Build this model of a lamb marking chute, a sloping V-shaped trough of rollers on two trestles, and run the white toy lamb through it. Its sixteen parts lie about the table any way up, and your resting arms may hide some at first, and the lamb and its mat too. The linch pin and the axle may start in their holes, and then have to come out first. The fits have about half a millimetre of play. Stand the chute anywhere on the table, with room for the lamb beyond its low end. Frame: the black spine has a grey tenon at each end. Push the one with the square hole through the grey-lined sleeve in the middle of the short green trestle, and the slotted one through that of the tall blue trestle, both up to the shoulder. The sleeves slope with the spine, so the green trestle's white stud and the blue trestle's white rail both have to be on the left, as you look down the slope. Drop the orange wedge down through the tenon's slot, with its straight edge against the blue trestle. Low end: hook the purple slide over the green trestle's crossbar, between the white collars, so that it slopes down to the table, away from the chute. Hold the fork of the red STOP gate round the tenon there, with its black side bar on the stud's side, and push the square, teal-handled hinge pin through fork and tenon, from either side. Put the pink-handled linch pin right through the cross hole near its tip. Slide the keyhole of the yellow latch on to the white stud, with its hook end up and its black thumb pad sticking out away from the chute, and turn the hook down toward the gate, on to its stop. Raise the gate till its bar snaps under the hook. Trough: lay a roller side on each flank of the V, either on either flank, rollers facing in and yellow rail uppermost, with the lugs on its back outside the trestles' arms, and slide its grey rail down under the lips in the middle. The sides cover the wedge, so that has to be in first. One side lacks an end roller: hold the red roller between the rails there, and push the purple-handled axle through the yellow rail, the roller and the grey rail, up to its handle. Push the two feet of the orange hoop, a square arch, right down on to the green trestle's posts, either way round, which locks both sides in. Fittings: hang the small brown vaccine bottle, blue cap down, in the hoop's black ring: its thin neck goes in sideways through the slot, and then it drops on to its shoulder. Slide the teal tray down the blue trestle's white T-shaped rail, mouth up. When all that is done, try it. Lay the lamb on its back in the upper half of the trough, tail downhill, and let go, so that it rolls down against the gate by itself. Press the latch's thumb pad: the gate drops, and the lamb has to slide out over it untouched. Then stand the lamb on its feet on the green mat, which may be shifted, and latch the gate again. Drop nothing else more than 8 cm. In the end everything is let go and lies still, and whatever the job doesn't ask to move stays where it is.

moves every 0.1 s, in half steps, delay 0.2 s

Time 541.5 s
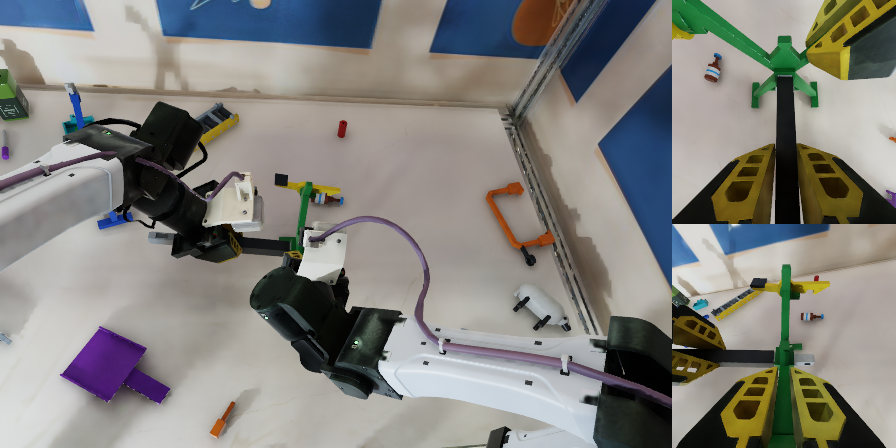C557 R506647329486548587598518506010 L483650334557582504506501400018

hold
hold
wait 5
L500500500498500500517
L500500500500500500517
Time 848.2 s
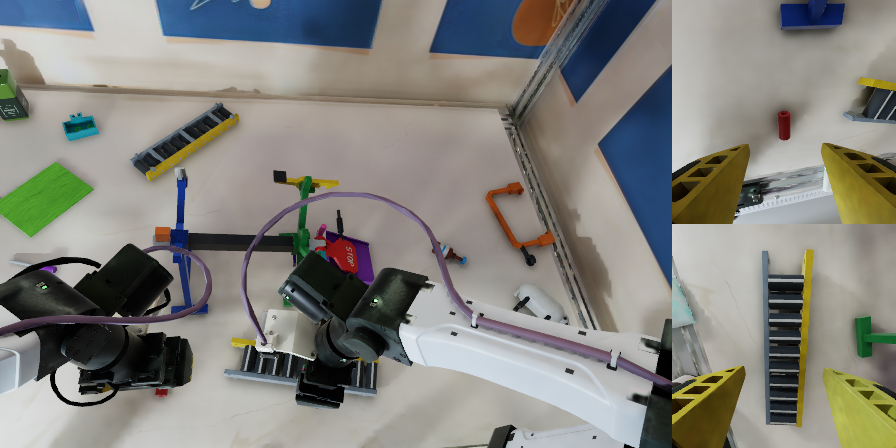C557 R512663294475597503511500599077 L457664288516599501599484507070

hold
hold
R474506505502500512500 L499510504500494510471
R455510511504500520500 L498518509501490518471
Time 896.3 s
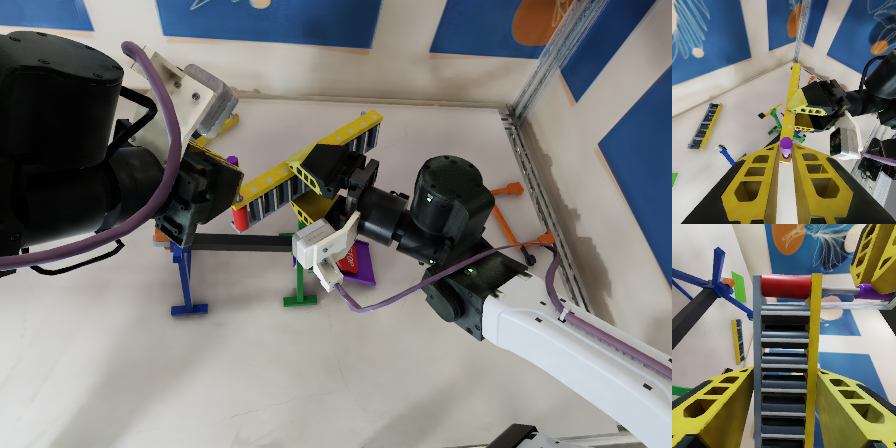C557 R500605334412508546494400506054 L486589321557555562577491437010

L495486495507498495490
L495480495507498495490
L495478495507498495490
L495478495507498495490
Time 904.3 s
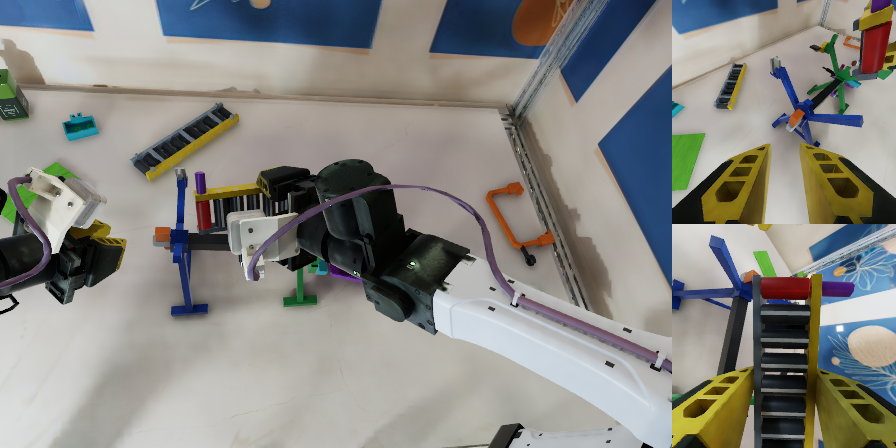C557 R490623336436547561494418557054 L446630325552556564578499437026

R473502507477520498490 L506498501506508499500
R479500508484518499490 L506498501506508499500
R481498508488514500490 L504500499504506499500
R473494509490512500490
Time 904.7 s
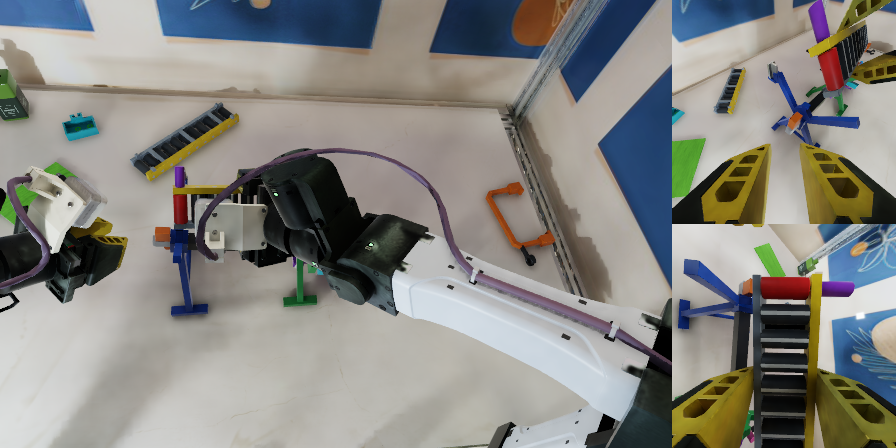C557 R484626337442556560499427568054 L447630325554555564576500435026

R479490506494508501490
R485490509496506501490
R490490510
R488492512
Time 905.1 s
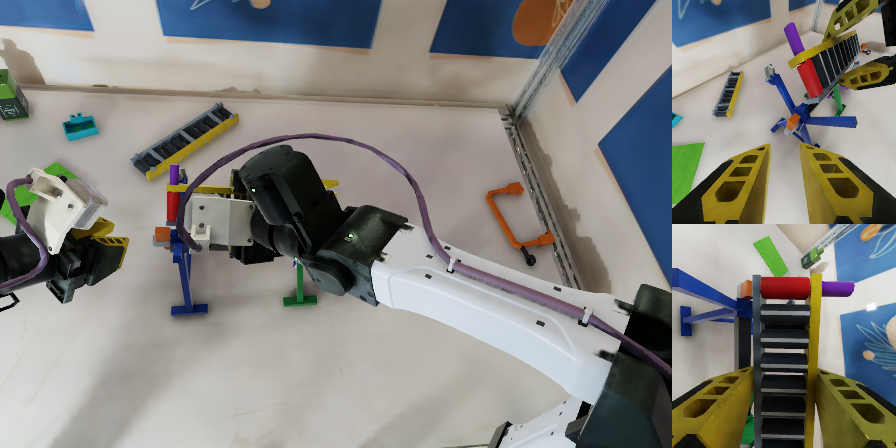C557 R482628337445559559502430572054 L447630325555554564575501434026

R489494514
R489492516
R489488516
R489482514505502505490
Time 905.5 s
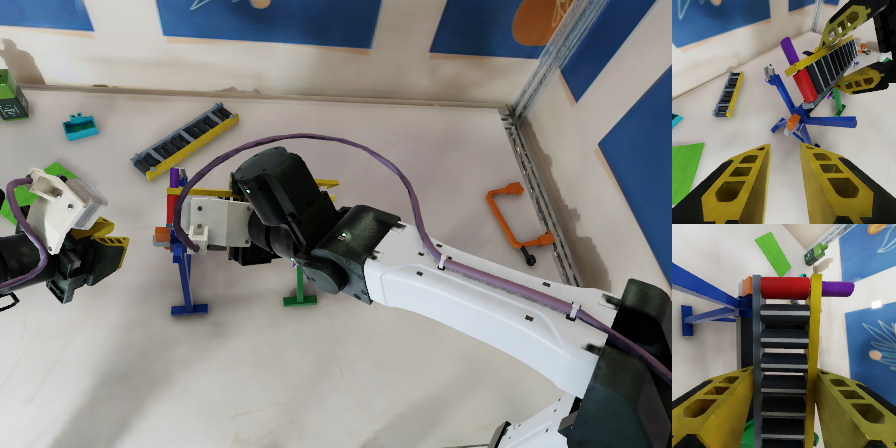C557 R481631338446561558501432573054 L447630325555554564575501434026

R489476514505502505490
R488476512505502505490
R488476512505502505490
R488474512505502505490
R492476512505502505490
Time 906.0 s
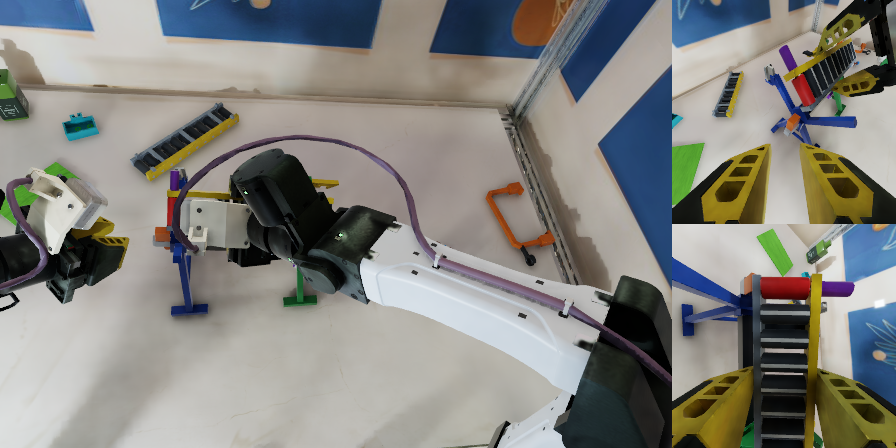C557 R481632338446562558501432574054 L447630325555554564575501434026

R496480509505502503490
R497488505
R498492502
R498496502
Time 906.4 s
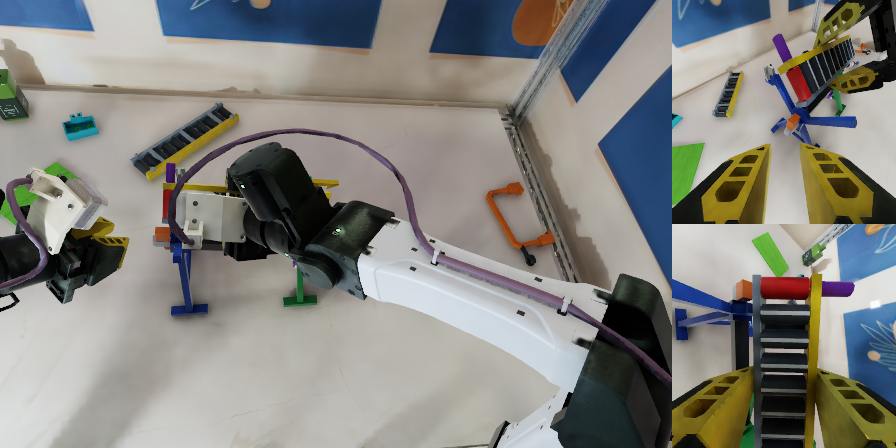C557 R480629339446560559502431572054 L447630325555554564575501434026

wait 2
R496504503
R493508507502498502490
R491512508
R491514508
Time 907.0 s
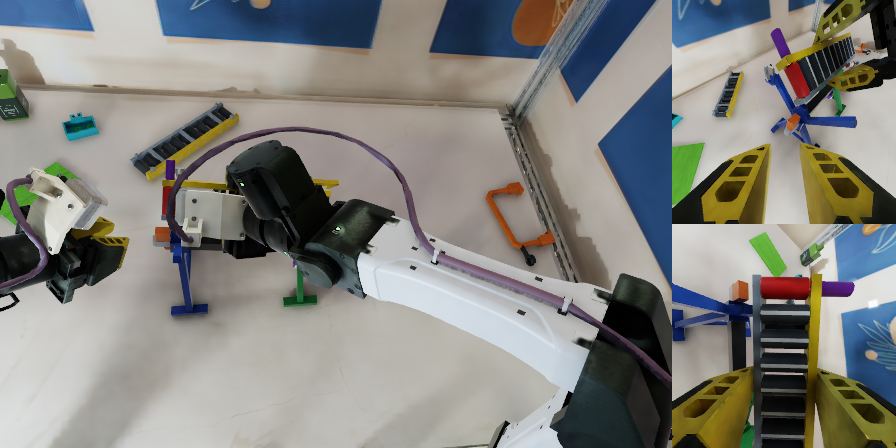C557 R479629340446560559503431572054 L447630325555554564575501434026

R493514507
R495518507
R497520507
R497522507
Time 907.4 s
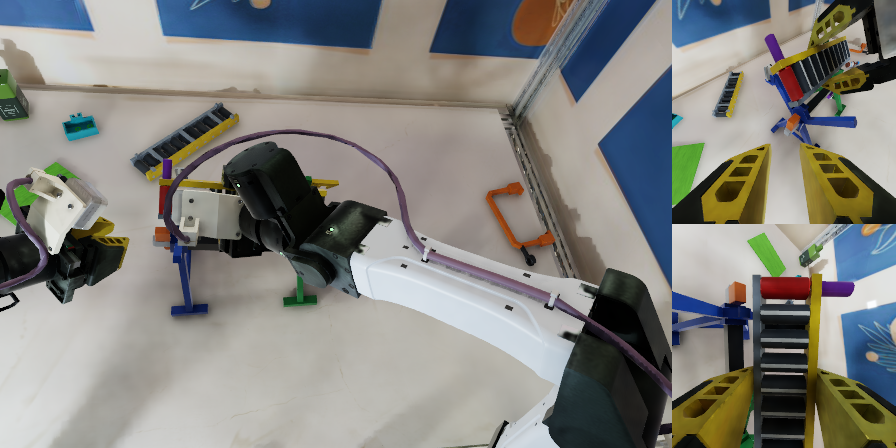C557 R478630341445558560504430571054 L447630325555554564575501434026

R499524504
R499526504
R500524502
R502524502
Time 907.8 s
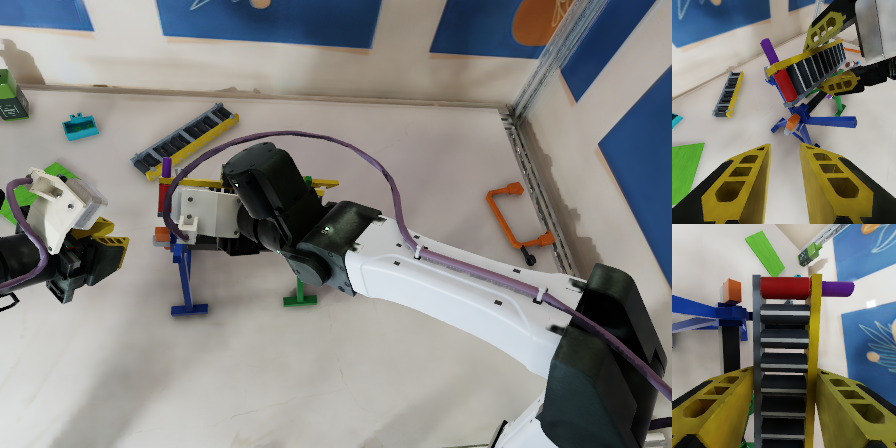C557 R477632342445558561505430571054 L447630325555554564575501434026

R502524500
R502524500497496496490
R502526498497496496490
R502526500497496496490
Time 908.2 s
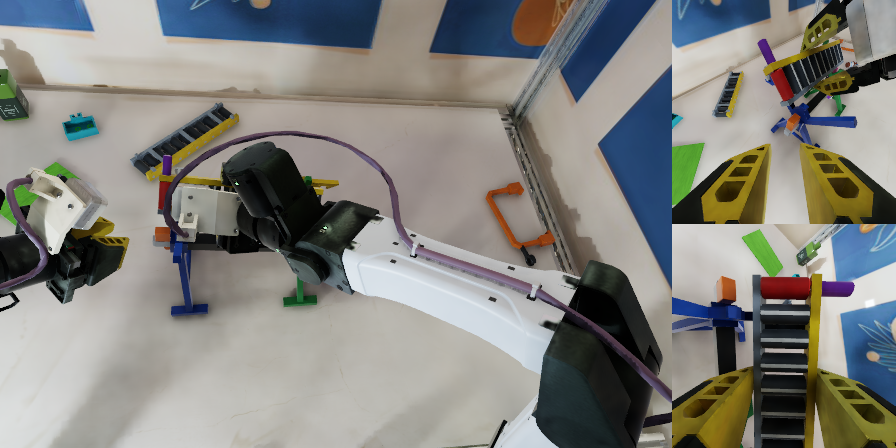C557 R477632343446557561505430571054 L447630325555554564575501434026

R502524500
R502522500
R502520500
R504518499
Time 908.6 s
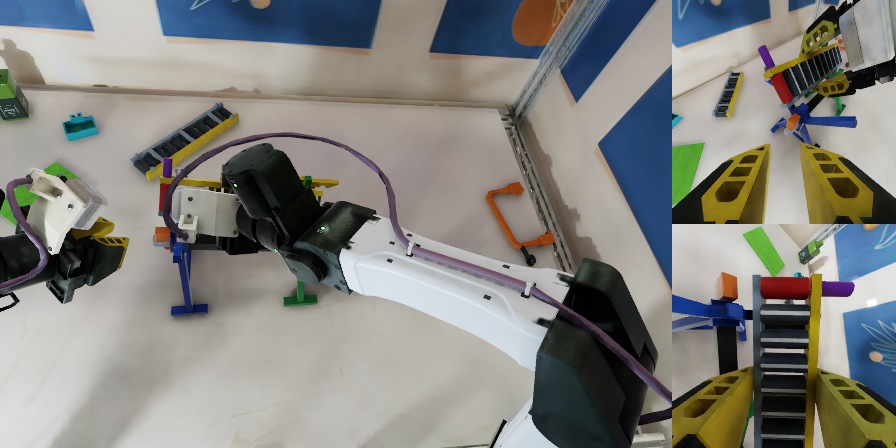C557 R477634344446558561505430571054 L447630325555554564575501434026

R504518499
R504518499
R504518497
R503518495497496496490
R501516496497496496490
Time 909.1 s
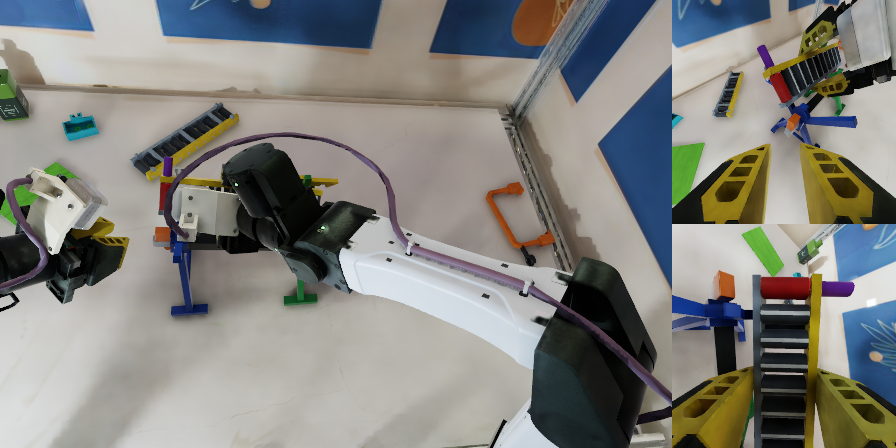C557 R477634344446558561505430571054 L447630325555554564575501434026

R503516493497496496490
R503516495
R503514495
R503512495
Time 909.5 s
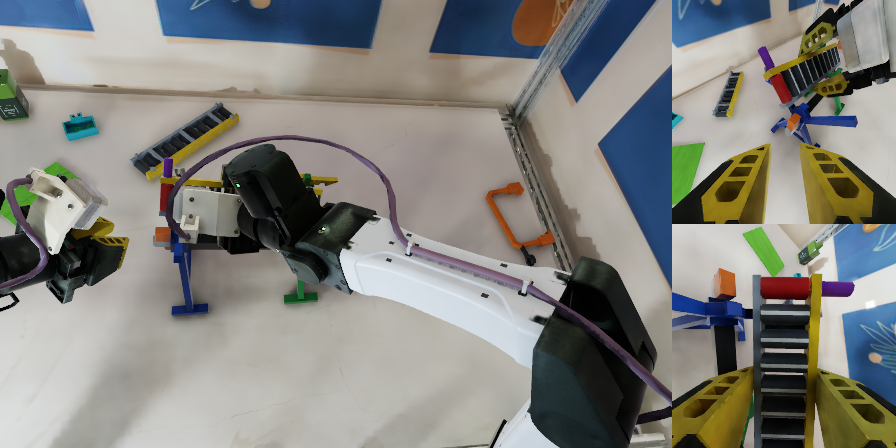C557 R477634344445557561504429570054 L447630325555554564575501434026

R503510495
R503510495
R501510496
R501508496
R499502496
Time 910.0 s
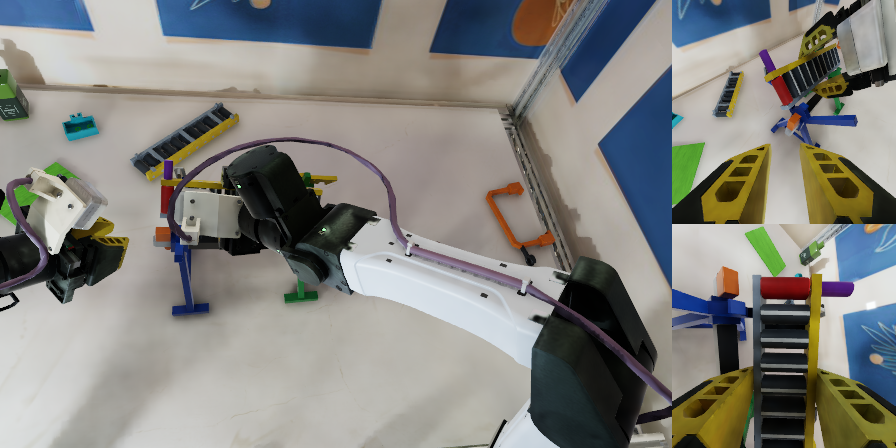C557 R477635344445558560503430571054 L447630325555554564575501434026

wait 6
R504502501
hold
hold
R502504500498500498490
R500506498498496498490
R500506498496494499490
R500506498496494499490
R495506495496494499490
R493506493
R494506491
